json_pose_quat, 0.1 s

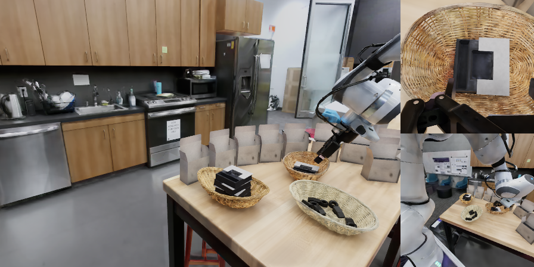R 548 -258 73, 43 28 -86, 48 -87 -4, 88. Camera 77 516 423, 84 -45 -31, -47 -88 1
{"arm": {"position": [0.548, -0.258, 0.073], "rotation": [0.085, -0.935, -0.237, -0.252], "gripper": 0.088}}

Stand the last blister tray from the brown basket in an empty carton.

{"arm": {"position": [0.549, -0.250, 0.066], "rotation": [0.123, -0.941, -0.188, -0.254]}}
